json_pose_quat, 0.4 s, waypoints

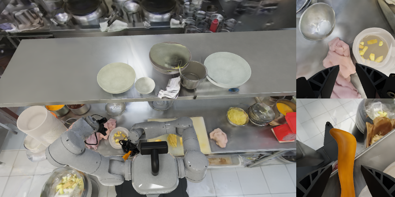R 188 175 25, -31 33 -89, 57 82 10, 53. L 334 331 184, 36 -15 -92, -75 -63 -19, 41. Camera -159 28 1310, 54 -2 -84, -4 -100 -1
{"right": {"position": [0.188, 0.175, 0.025], "rotation": [0.201, -0.280, -0.931, -0.115], "gripper": 0.053}, "left": {"position": [0.334, 0.331, 0.184], "rotation": [0.013, -0.881, 0.431, -0.196], "gripper": 0.041}}

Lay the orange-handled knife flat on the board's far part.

{"right": {"position": [0.183, 0.178, 0.014], "rotation": [0.202, -0.281, -0.932, -0.108], "gripper": 0.011}, "left": {"gripper": 0.042}}
